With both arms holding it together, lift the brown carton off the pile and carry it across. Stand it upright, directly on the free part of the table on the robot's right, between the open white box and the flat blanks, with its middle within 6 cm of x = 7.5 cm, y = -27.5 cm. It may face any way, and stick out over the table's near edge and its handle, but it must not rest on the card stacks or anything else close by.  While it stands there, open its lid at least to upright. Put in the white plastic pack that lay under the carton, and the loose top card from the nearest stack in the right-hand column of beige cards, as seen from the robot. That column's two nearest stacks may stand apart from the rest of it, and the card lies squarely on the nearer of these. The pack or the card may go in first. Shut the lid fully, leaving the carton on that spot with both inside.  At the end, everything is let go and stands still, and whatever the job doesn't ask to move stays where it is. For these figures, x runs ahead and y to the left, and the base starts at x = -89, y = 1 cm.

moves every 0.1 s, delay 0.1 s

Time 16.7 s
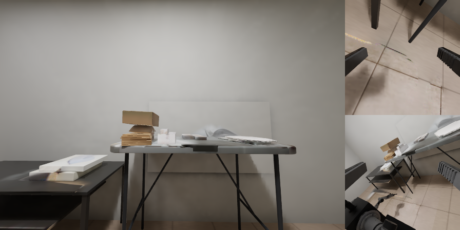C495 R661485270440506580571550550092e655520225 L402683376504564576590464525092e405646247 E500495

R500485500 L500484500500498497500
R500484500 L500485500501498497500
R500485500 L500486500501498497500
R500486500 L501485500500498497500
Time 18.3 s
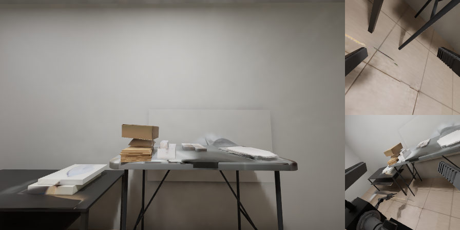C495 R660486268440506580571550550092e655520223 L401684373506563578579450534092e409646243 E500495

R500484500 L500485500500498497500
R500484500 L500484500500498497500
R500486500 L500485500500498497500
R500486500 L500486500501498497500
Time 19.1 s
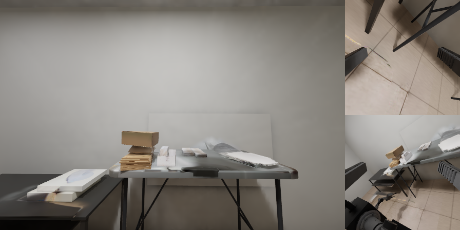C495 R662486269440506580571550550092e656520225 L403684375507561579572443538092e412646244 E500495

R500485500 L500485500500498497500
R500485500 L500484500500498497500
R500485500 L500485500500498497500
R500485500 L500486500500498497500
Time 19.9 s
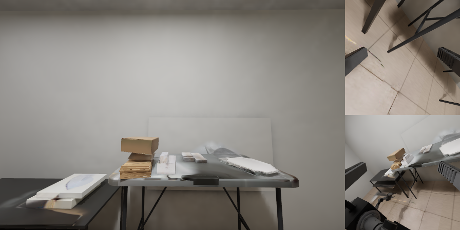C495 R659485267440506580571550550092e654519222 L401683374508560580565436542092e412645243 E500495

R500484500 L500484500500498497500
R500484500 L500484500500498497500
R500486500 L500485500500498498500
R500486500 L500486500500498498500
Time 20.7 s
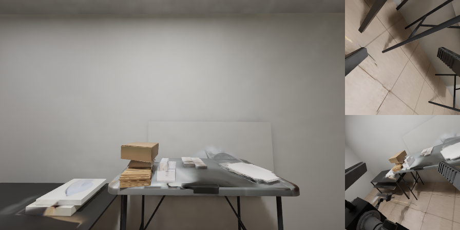C495 R658484269441506580571550549092e652518224 L401682378508559580557431544092e414643247 E500495

R500485500 L500485500500498497500
R500484500 L501484500500498497500
R500485500 L500485500500498497500
R500486500 L500485500500498497500
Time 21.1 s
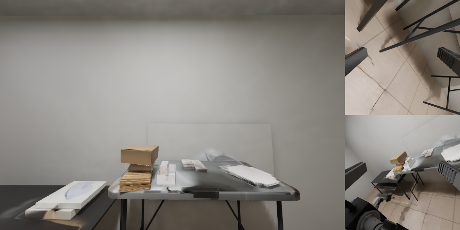C495 R663485267440506579571550550092e658519222 L404683371507559581553429547092e420644241 E500495

R500485500 L500485500500498497500
R500484500 L500485500501498497500
R500484500 L500484500501498498500
R500485500 L500485500500498497500
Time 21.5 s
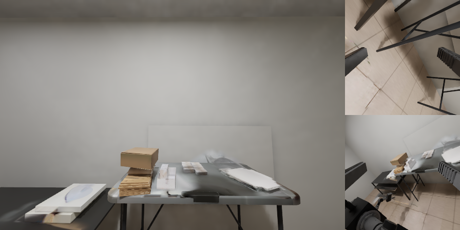C495 R661484269439506579570550551092e656518224 L401682371507558581548426548092e419643240 E500495

R500485500 L500485500500498497500
R500485500 L500484500500498497500
R500485500 L500485500500498497500
R500485500 L500486500500498497500
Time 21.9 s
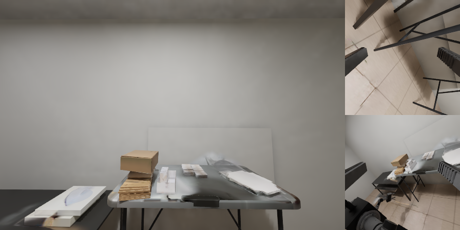C496 R662486267440506580571550550092e657521223 L403685372508558581544425549092e421645242 E500495

R500485500 L500485500500498497500
R500485500 L500484500500498497500
R500485500 L500484500501498498500
R500484500 L500484500501498498500
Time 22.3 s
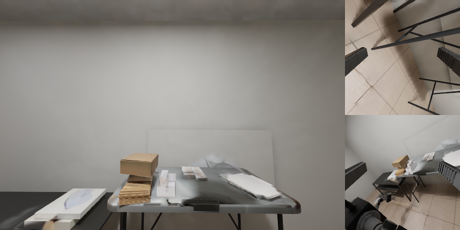C495 R661484266441506581572550549092e655519222 L404683377509557582540423549092e420643246 E500495

R500484500 L500485500500498497500
R500485500 L500485500500498497500
R500486500 L500486500500498497500
R500486500 L500485500500498497500
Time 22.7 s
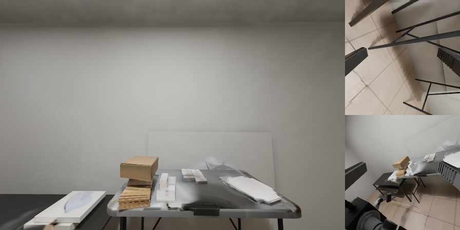C495 R662485266440506580571550550092e656520222 L403684373508556582536421551092e422644243 E500495

R500485500 L500484500500498497500
R500484500 L500484500500498497500
R500484500 L500485500501498497500
R500485500 L500485500501498497500
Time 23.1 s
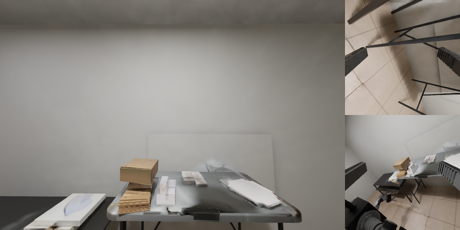C494 R662484266440506580571550550092e656518222 L404682373508556582531420551092e424642242 E500495

R500485500 L500485500500498497500
R500484500 L500484500500498497500
R500485500 L501485500500498498500
R500486500 L501486500500498498500
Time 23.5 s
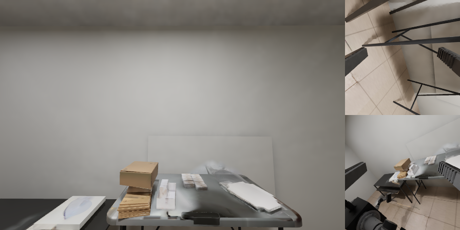C496 R661486268440506580571550550092e655521224 L402685374508555583526418552092e424644244 E500495

R500485500 L500485500500498497500
R500484500 L499484500500498497500
R500485500 L500484500501498497500
R500485500 L500484500501498497500
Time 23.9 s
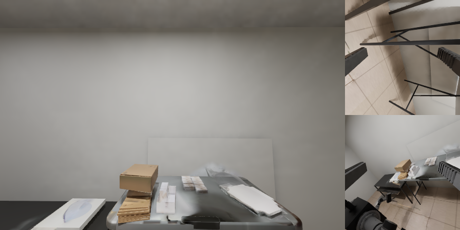C496 R664486267440506579571550550092e658521223 L404684372507554584520417552092e428644242 E500495

R500485500 L500485500500498497500
R500484500 L500485500500498497500
R500485500 L500486500500498497500
R500486500 L500485500500498497500
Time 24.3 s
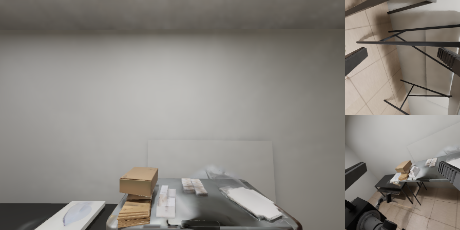C494 R665481270440506579571550550092e660515226 L406679375507554584516417553092e430639245 E500495

R500485500 L501485500500498497500
R500485500 L500485500500498497500
R500484500 L500484500500498497500
R500484500 L500484500501498497500
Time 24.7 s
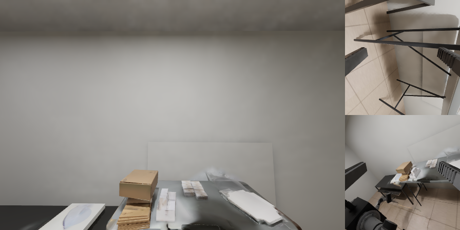C495 R662485268440506580571550550092e657519223 L403683373507554584511416553092e429642243 E500495

R500484500 L500484500501498497500
R500485500 L500485500500497497500
R500486500 L500486500500498498500
R500492500 L500492500
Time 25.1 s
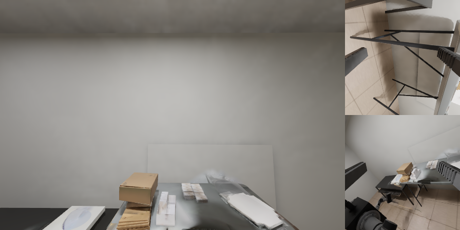C496 R661486267440506580571550550092e655521223 L403684373507553585506415553092e429643244 E500495

R500497500 L500497500
hold
hold
E500725
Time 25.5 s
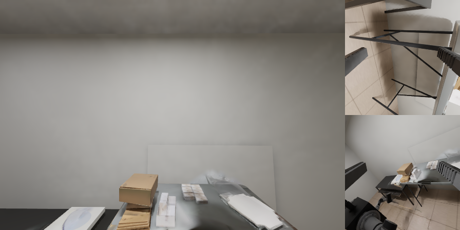C495 R663488269440506579571550550092e657523224 L404687373506553585505415553092e431645244 E500500

E500725
E500683
E500612
E500541
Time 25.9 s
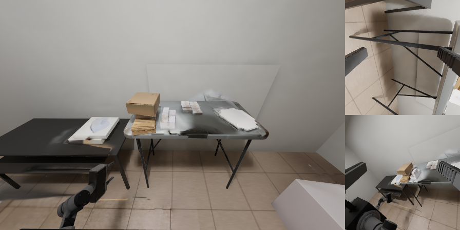C532 R659480264439506579570550551092e655514220 L399678366505553585504415553092e428636237 E500533

E500506
hold
hold
R501502501499500501500e501501500
R506508505496501503500e504506500
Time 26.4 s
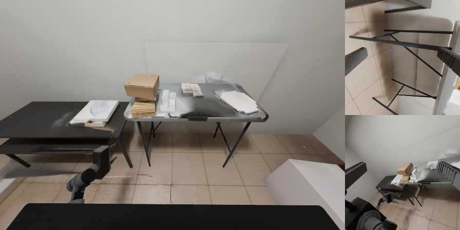C540 R666477263439506579570550551092e662512218 L407676366506553585505415553092e435634236 E500540

R511517510492501506500e508512499
R515526514489501509500e511518500
R519535519486502511500e514524499
R521545524483503513500e515528500
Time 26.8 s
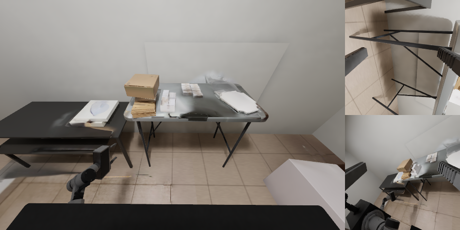C540 R672488269440512579564566539092e666520219 L407676366506553585504415553092e435634236 E500540

R520553529480503514500e516533504
R518563533478503514500e518541506
R514569537477503514500e519547509
R509573540476504513500e517552513
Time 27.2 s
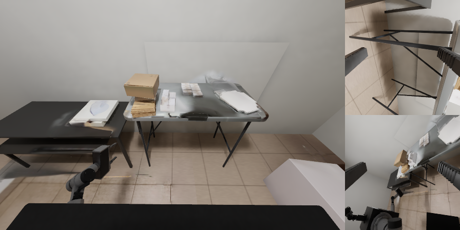C540 R679509281440524576552584515092e672532220 L406675365506553585505415553092e435634236 E500540

R503577544476504512500e514554515
R495579547477504510500e510556518
R488579549478505507500e506557522
R481575551480506505500e502556526
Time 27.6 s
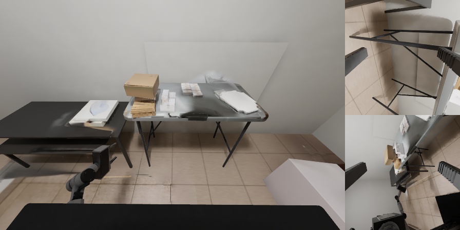C540 R678546303440543568536590475092e677557229 L406675365506553585504415553092e435634236 E500540

R474570552483506503500e497554529
R468564552486506501500e493553534
R460552557490507499500e488551541
R458542554493507499500e484544540
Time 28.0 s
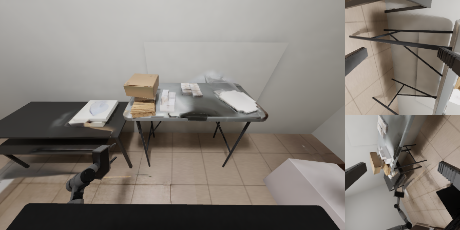C540 R665572325446556563530583452092e674578241 L406675365506553585504415553092e435634236 E500540

R457531551496507498500e481538538
R455520548500507498500e478534537
R454509544503507499500e476530535
R455501539505507499500e475525532
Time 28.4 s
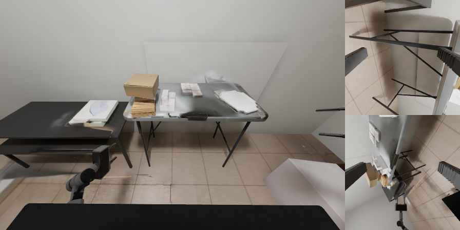C540 R649581343454559566527581447092e668592255 L406675365506553585504415553092e435634236 E500540

R458494533507506499500e476520529
R462490527507505500500e477516526
R466488522507504501500e479512522
R472487517506503501500e482509517
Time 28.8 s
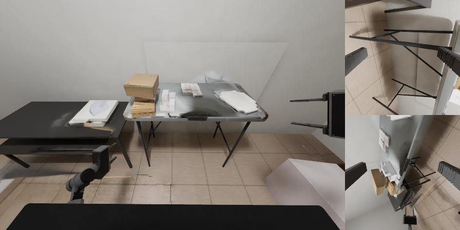C540 R630578357461551576522586454092e659600267 L406675365506553585504415553092e435634236 E500540

R480490511505502501500e486506511
R489494506503501501500e491504505
R496498502e495501501
hold
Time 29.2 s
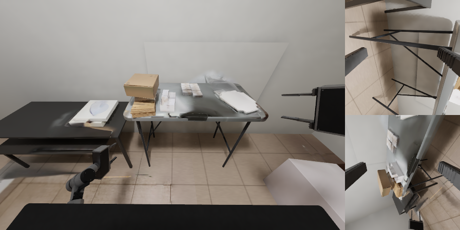C540 R625575360462547579520588457092e655602272 L406675365506553585504415553092e435634236 E500540

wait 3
L501497503e500500503
L506488510501501498500e498501508
L511476518501503497500e494502516
L516463525502505497500e491502524
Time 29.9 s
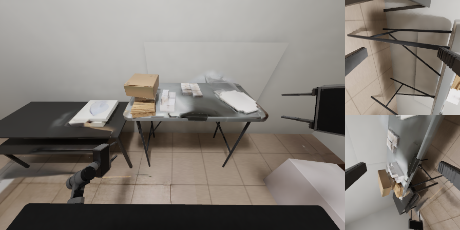C540 R625575360462547579520588457092e655602272 L408671368508552585503415552092e434634239 E500540

L519452530502507497500e488501531
L522443531502507496500e485500538
L521435529502507497500e484497542
L520431524501507499500e482493546
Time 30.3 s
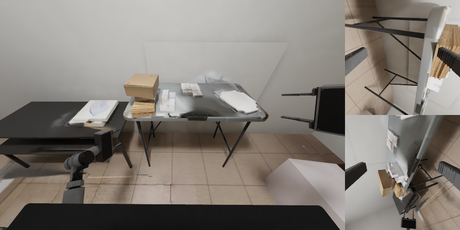C540 R625575360462547579520588457092e655602272 L418647381520549585503413550092e428633255 E500540

L517428519501505500500e481489549
L512427513500504501500e481485550
L507428506e480480551
L502430500499500503500e480476549
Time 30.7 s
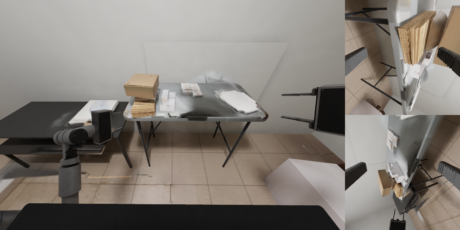C540 R625575360462547579520588457092e655602272 L424620386525550583505414550092e421628272 E500540

L497435494499498504500e480472547
L491439490500496504500e481470542
L487445487500494504500e482469538
L485451485500493503500e483468534
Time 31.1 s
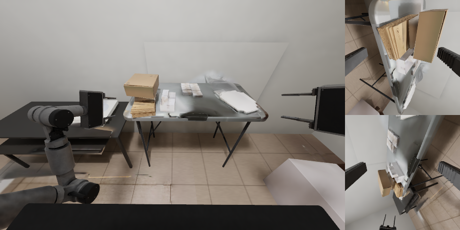C540 R625575360462547579520588457092e655602272 L422594383520552583507415552092e413617291 E500540

L484458484500493503500e485469528
L485465484500493502500e487472523
L486473486501493502500e489477517
L489481490501495501500e492484512
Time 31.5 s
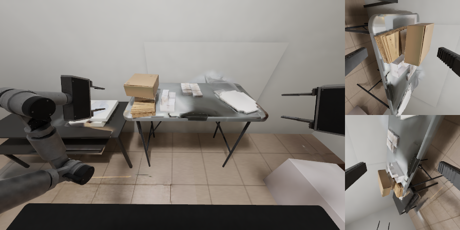C540 R625575360462547579520588457092e655602272 L416578377509553584504415553092e407605302 E500540

L494489494e496490507
L498495498e499495503
hold
hold
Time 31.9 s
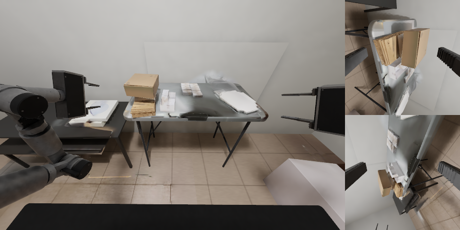C540 R625575360462547579520588457092e655602272 L414574374506553585503415553092e405601305 E500540

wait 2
B505502500
B509503500
B514505500
B516507500
B517507500
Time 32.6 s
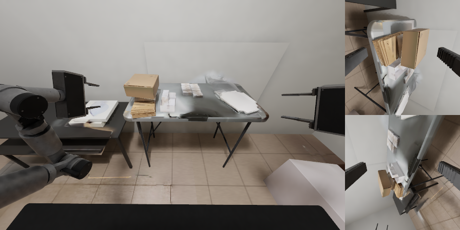C540 R625575361462547579520588457092e654602273 L413574376506553585503415553092e405601306 E500540

B517508500
B517507500
B518508500
B518507500
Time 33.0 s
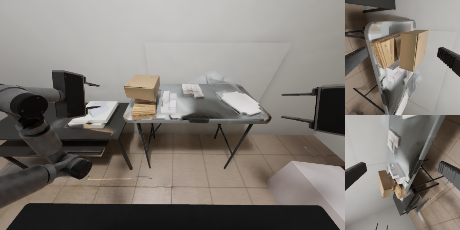C540 R622577358463547580519588457092e651604270 L411575375507553585503415553092e402603305 E500540

B518507500
B518507500
B517508500
B517508500
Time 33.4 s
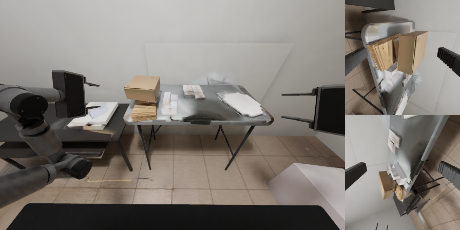C539 R625572357462547580519588457092e654599269 L413570373507553585503415553092e404598304 E500540

B517508500
B517507500
B517507500
B517507500
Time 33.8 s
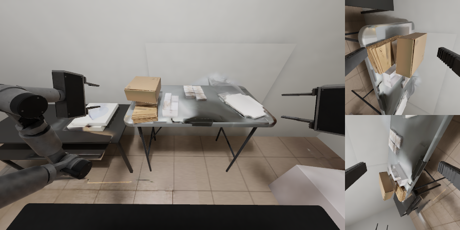C541 R623576355464547580519588457092e651604267 L412575375508553585504415552092e402603305 E500540

B517507500
B518507500
B518508500
B518508500
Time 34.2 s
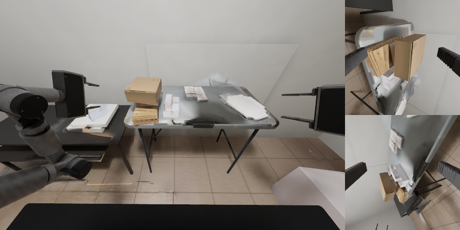C540 R619575357463547580519588457092e647602269 L408574376508553585504415552092e398601307 E500540

B518508500
B517507500
B517507500
B517507500
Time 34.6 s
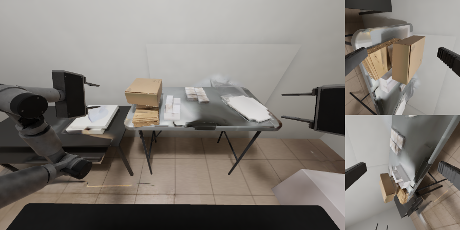C540 R623576356463547580519588457092e651604267 L412575374507553585504415552092e402603304 E500540

B517507500
B517508500
B517508500
B517508500
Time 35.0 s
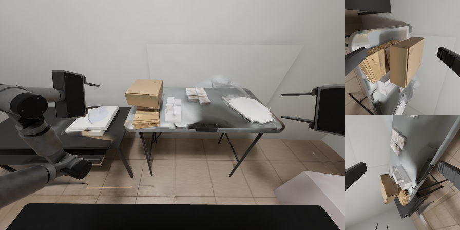C540 R622572357463547580519588457092e650599269 L411571375508553585504415552092e401598306 E500540

B518507500
B518507500
B518507500
B518507500
